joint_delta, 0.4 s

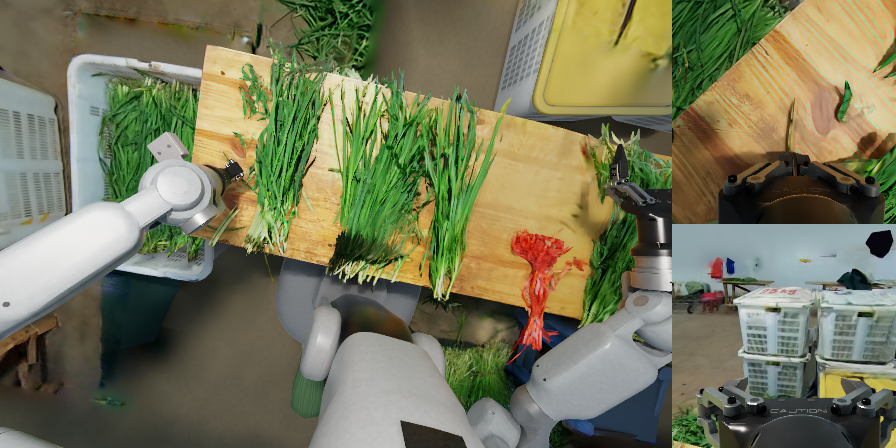R joints -68 78 55 106 6 -22 -40, 541 -318 206, 92 28 -26, 29 -96 2, 101. L joints 37 -5 34 -113 -148 0 -53, 264 407 10, 6 6 -100, 78 -63 1, 4. Camera 345 174 723, -18 -4 -98, 29 -96 -1

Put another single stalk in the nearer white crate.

L492543491523476558522497
